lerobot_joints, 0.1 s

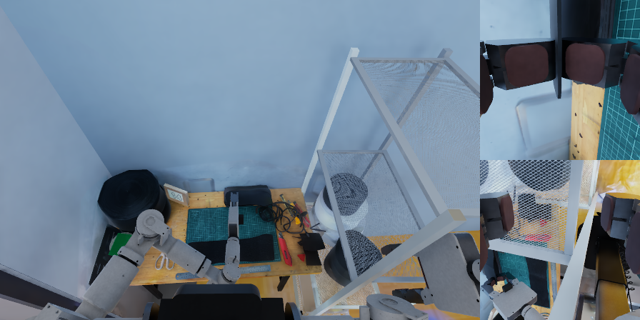R joints 125 64 78 95 -28 100 79, 172 -503 416, 27 1 -96, -96 -1 -27, 101. L joints 0 114 -162 93 148 104 -30, 618 -25 82, 91 -2 -42, -42 1 -91, 4. Camera -45 -36 1195, 64 -1 -77, -1 -100 1
{"right_j1.pos": 125.0, "right_j2.pos": 63.9, "right_j3.pos": 78.2, "right_j4.pos": 94.8, "right_j5.pos": -27.9, "right_j6.pos": 99.6, "right_j7.pos": 79.3, "right_grip.pos": 100, "left_j1.pos": 0.1, "left_j2.pos": 113.9, "left_j3.pos": -161.6, "left_j4.pos": 93.2, "left_j5.pos": 147.9, "left_j6.pos": 104.0, "left_j7.pos": -29.9, "left_grip.pos": 4}

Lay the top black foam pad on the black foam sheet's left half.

{"right_j1.pos": 124.7, "right_j2.pos": 64.0, "right_j3.pos": 78.3, "right_j4.pos": 94.6, "right_j5.pos": -27.7, "right_j6.pos": 99.5, "right_j7.pos": 79.4, "right_grip.pos": 100, "left_j1.pos": -8.4, "left_j2.pos": 113.3, "left_j3.pos": -165.8, "left_j4.pos": 96.5, "left_j5.pos": 136.3, "left_j6.pos": 102.2, "left_j7.pos": -31.4, "left_grip.pos": 4}
